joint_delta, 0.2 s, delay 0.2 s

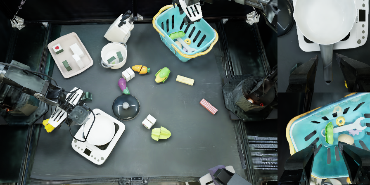R joints -46 9 6 -13 71 122, 322 -208 145, 21 -11 -97, -94 -30 -16, 44. L joints -14 -17 56 -12 33 28, -79 216 67, -19 -29 -94, -84 54 0, 37. Camera -267 -10 806, 36 0 -93, -2 -100 -1

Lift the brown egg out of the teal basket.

R490488561576440237506 L500500500500500500502
